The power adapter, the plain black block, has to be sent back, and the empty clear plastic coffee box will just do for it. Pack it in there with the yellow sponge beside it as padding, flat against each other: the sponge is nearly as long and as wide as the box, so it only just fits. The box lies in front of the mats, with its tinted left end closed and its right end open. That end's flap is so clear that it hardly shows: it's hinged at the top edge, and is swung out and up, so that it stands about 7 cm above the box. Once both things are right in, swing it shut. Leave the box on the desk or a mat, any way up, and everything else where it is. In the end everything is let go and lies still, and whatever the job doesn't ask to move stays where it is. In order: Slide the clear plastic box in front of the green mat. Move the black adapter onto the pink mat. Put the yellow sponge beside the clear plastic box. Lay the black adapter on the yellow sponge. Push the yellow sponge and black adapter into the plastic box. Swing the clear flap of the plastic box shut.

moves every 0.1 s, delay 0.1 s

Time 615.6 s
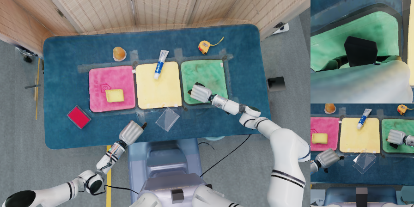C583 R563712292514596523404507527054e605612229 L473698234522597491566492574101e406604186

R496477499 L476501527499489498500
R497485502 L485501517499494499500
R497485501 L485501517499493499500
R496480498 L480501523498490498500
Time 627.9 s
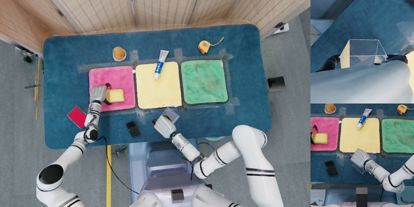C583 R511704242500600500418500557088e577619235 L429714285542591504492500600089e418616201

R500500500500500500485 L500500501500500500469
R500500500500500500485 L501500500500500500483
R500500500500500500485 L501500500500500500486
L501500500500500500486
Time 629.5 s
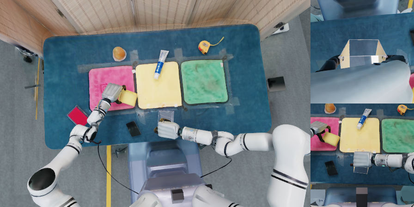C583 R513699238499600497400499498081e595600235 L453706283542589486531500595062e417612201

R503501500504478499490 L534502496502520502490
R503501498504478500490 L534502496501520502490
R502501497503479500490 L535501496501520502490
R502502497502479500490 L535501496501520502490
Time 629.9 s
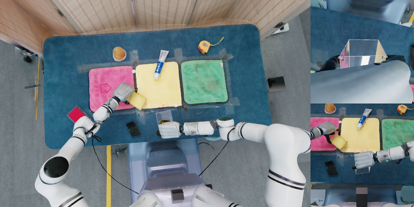C583 R515700238500600499405499470081e587596237 L467707281536590476555500583062e425610210

R501502497501479500490 L534502495500518501490
R501501498501487500490 L520502497500511501490
R501502497501489500490 L517503496500511500490
R501504497500488500490 L518504496500513500490
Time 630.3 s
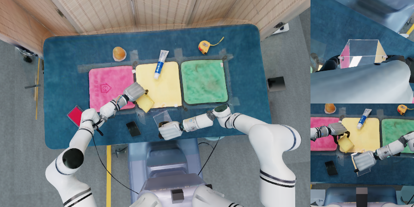C583 R516701237500600500414500449081e579597238 L478707280530590469572500570062e433612215

R501503498500490500490 L519503495501512501490
R500506499500492500490 L513505494501505501490
R500508500501493500490 L509507494
R500508499501494500490 L508506495
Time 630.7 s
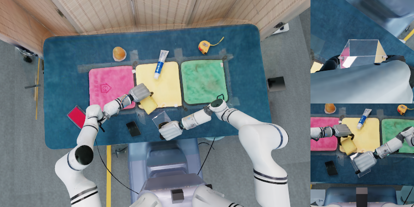C583 R516703237500600500421500438081e575601238 L484709278525591467580500561062e438615217

R500505498500497500490 L504503498
R500502499 L503504498
L503505497
L503506496
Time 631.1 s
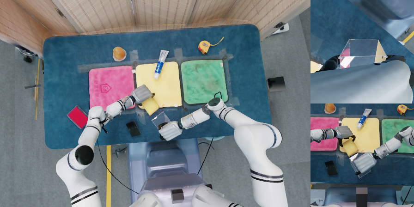C583 R516704237500600500424500435081e573603238 L486711277525591467579500561062e438615217

L503505496
L502505496
L502503498
hold
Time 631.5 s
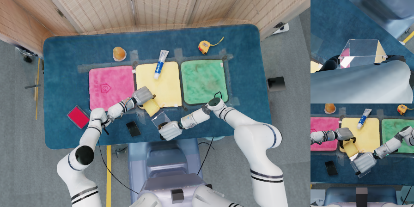C583 R516704237500600500424500435081e573603238 L487713275525591467579500561062e438616216

hold
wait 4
L501500494500499500490
L501500488500497500490
L504500486499497499490
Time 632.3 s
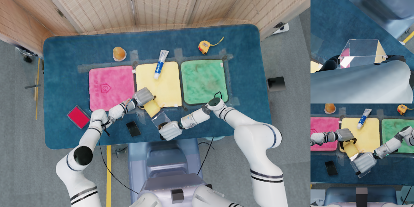C583 R516704237500600500424500435081e573603238 L488713273525591468579500561062e437616216

L506500488
L504500492
L503500494
L503501494
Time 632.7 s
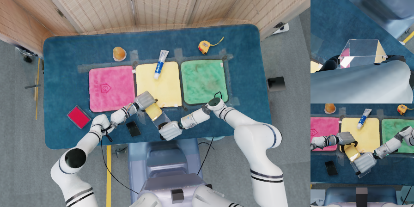C583 R516704237500600500424500435081e573603238 L490713269527591467578500563062e433615214

L505501493
L503501495
L503501496
L502502496
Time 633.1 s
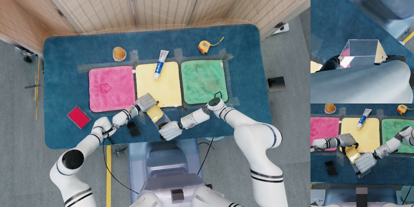C583 R516704237500600500424500435081e573603238 L492714266527591467578500563062e432615213

L503503496
L502502496
L501501498500499500514
L500500500500499500510
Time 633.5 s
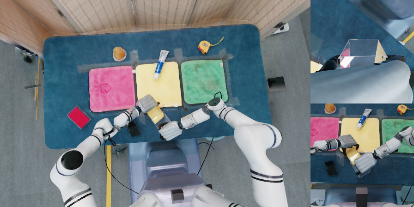C583 R516704237500600500424500435081e573603238 L493715265527591468578500563062e431616212

hold
hold
hold
hold
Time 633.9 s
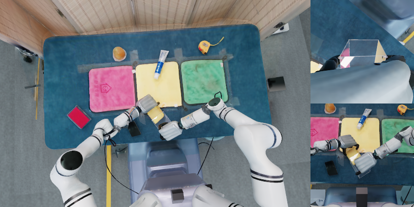C583 R516704237500600500424500435081e573603238 L493715265527591468577500564063e431616212

L500500500500500500525
L500500500500500500525
L500500500500500500513
L500500500500500500505
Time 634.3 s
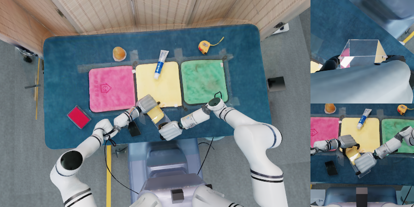C583 R516704237500600500424500435081e573603238 L493715265527591468577500564082e431616212

hold
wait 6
L495480506500501500500
L490459511500502500500
L480464503501504501496
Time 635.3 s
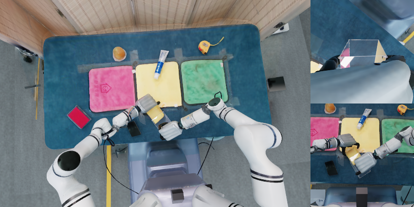C583 R516704237500600500424500435081e573603238 L492709266528590466577500563083e430612213

L474481486501506501500
L480495486500504502500
L482500485500503501500
L479503477500504500500
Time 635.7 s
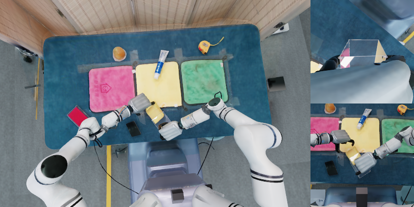C583 R516704237500600500424500435081e573603238 L484702263525591466581500559083e426602212

L472506473500504501500
L483503484
L484502484500503500500
L480502478500504500500
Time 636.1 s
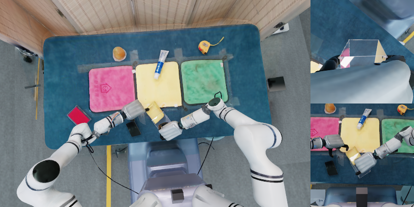C583 R516704237500600500424500435081e573603238 L476702254524591465584499554083e421601208

L474505475500504501500
L484502484
L487502487500502500493
L487502487500503500493
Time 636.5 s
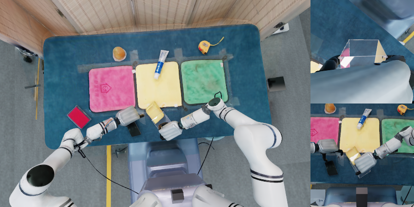C583 R516704237500600500424500435081e573603238 L469703247522591464586500551083e418601205

L486503487
L490502490
L492502492500502500500
L493502492
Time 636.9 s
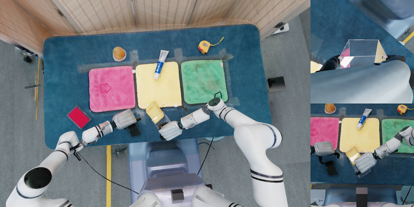C583 R516704237500600500424500435081e573603238 L465704242521591464587500549080e416601203

L494501493
L494502493
L494501494500501501500
L494502494
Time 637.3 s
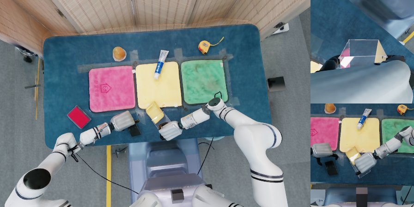C583 R516704237500600500424500435081e573603238 L463704240521591463588500548080e415601202

L496501496
L498501498
hold
hold
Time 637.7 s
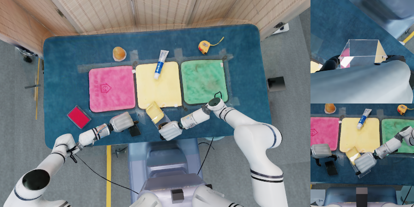C583 R516704237500600500424500435081e573603238 L462704239520591463588500547080e415602201

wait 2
L501511496
L503522493
L504525491
L504524492
L503519495
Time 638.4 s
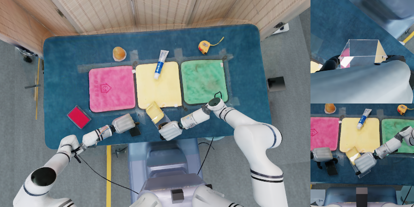C583 R516704237500600500424500435081e573603238 L462712237519591463588500547080e416608201

L502514498
L501507500500500499478
L501503498499500499478
L501501498499500500494
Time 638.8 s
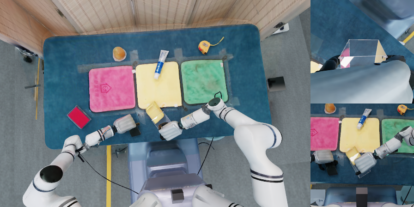C583 R516704237500600500424500435081e573603238 L463717236520591463588500547060e417613201

hold
hold
hold
L499500500500501500478
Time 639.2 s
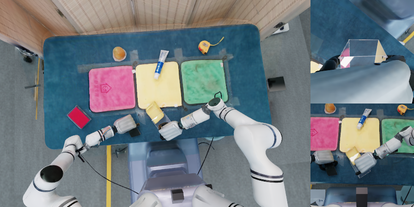C583 R516704237500600500424500435081e573603238 L463717236520591463588500547056e417613201

L499500500500501500478
L501500500500500500484
L501500500500500500484
L501500500500500500484
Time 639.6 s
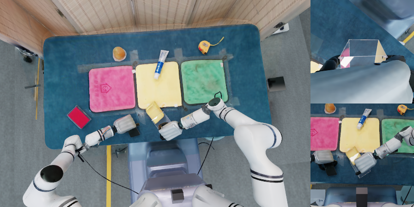C583 R516704237500600500424500435081e573603238 L463717236520591463588500547053e417612201

L500484503
L499467505500499500490
L505468519501497499490
L512478530501495499490
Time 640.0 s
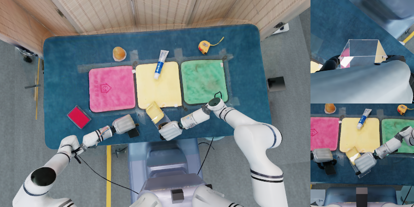C583 R516704237500600500424500435081e573603238 L463710237519590462588501547053e416606202

L512488522501497499490
L513492522501498500490
L517494527500497500490
L519492528501497498490
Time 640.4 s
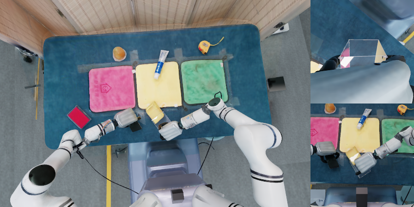C583 R516704237500600500424500435081e573603238 L467706246520591463586502551053e418603205

L520494527501497499490
L522496528501496499490
L521494524501497498490
L521496521
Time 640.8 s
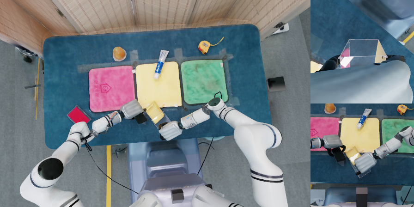C583 R516704237500600500424500435081e573603238 L475705257523591464583501555053e423603210

L522497521501498500490
L524496519
L514497511
L512497509
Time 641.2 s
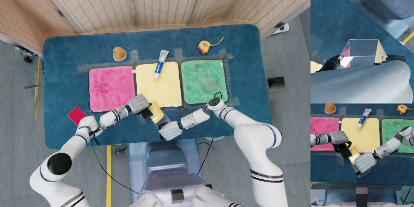C583 R516704237500600500424500435081e573603238 L482705263523591465582501557053e428604213

L512498510500498499490
L514497510
L511497508
L509497508
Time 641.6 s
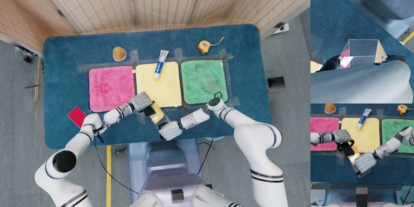C583 R516704237500600500424500435081e573603238 L486705266523591465582501558053e431605215

L508497507
L508497506
L508497506
L508497506
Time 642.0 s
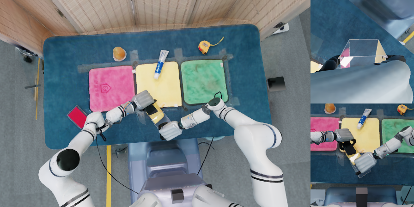C583 R516704237500600500424500435081e573603238 L488705268523591465582501558053e433605216

L506497505
L504497503
L502497502
L502497502
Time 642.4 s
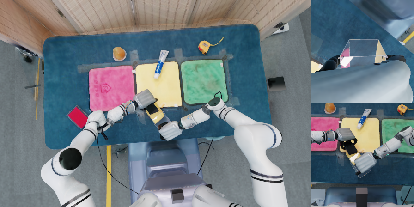C583 R516704237500600500424500435081e573603238 L490705269523591465582501558053e434606217

L502497502
L502497501
L501498501
hold
hold
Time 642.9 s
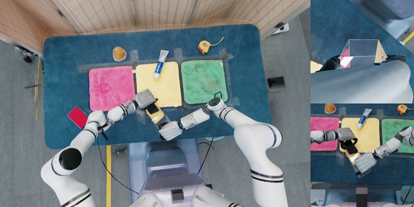C583 R516704237500600500424500435081e573603238 L490704270524591465581500558053e434606217

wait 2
L507504493
L514508486
L517508482
L515507482
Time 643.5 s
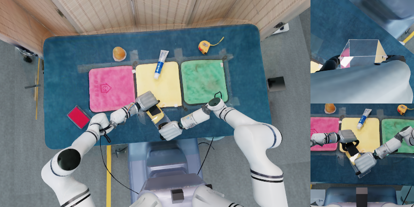C583 R516704237500600500424500435081e573603238 L494706266523591466582500557053e433607216

L510508486
L507509490
L503506495499500500514
L502503497
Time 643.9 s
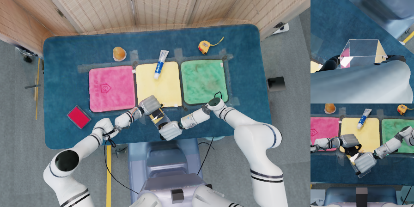C583 R516704237500600500424500435081e573603238 L497708262524591466581500558053e431609214

L500502498500501500496
L500502497500501500493
L500503497
L499503498
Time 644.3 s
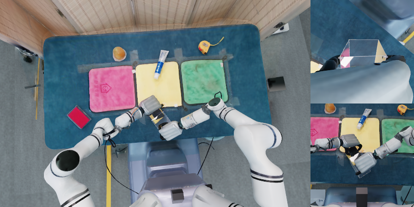C583 R516704237500600500424500435081e573603238 L498708262525591466582499558055e431610214

L499502498
L499501499500500501519
L499501499500500501519
L499500501500500500509
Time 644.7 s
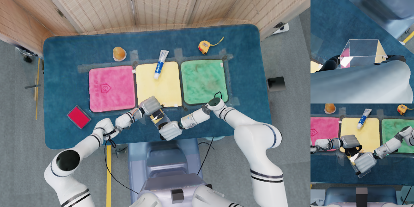C583 R516704237500600500424500435081e573603238 L498709261524591465582500557062e431610214

hold
hold
hold
L491499511503499502500
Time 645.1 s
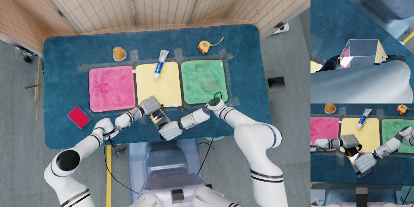C583 R516704237500600500424500435081e573603238 L498709261524591466582500558063e431610214

L482498523506498505500
L478497528507497505500
L474504518507498504500
L470511509506499504500
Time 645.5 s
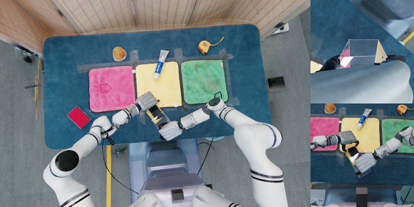C583 R516704237500600500424500435081e573603238 L490709269519595474581500559063e431610214

L474514502504499503500
L487515489500500500500
L497517476495500496500
L507511473491500494500
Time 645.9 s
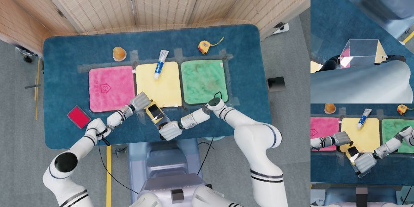C583 R516704237500600500424500435081e573603238 L482714268518596477580500560063e428613211

L513503477489500492500
L517501478489501491500
L516501478489502492500
L516501478489502492500
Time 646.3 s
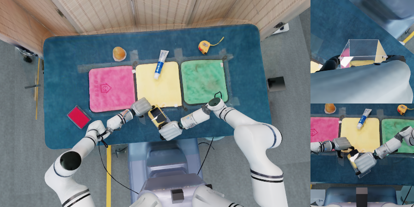C583 R516704237500600500424500435081e573603238 L488716257531586460579500561063e430615212

L516501479490501492500
L515501481491501493500
L513501483492501494500
L512500484493501494500
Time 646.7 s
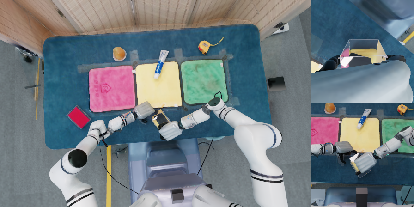C583 R516704237500600500424500435081e573603238 L493716251538578450579500561063e433617213

L512500484493501494500
L507500490495501496500
L504500495
L493496508504501502500
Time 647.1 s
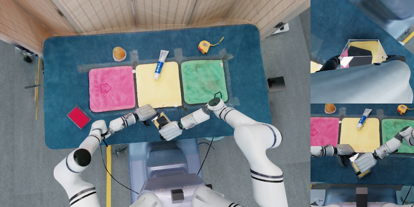C583 R516704236500600500424500435081e573603238 L495716247542571444579501561063e434619213

L483493519509501506500
L486494518507500505500
L488487518506499505500
L484480520509500507500
